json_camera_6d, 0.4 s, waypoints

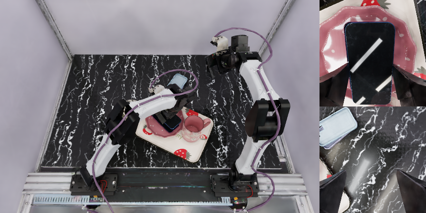R 263 -175 983, -35 -15 92, 86 -43 26, 87. L 31 39 1017, -32 11 94, 74 -60 32, 72. Camera 959, 0 -50 -86
{"right": {"position": [0.263, -0.175, 0.983], "rotation": [-0.358, -0.891, -0.281, 0.865, -0.429, 0.260], "gripper": 0.087}, "left": {"position": [0.031, 0.039, 1.017], "rotation": [-0.596, -0.796, -0.108, 0.739, -0.596, 0.315], "gripper": 0.072}}

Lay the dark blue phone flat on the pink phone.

{"right": {"position": [0.263, -0.175, 0.983], "rotation": [-0.358, -0.891, -0.281, 0.865, -0.429, 0.260], "gripper": 0.088}, "left": {"position": [0.023, 0.055, 1.033], "rotation": [-0.571, -0.811, -0.126, 0.734, -0.573, 0.363], "gripper": 0.031}}
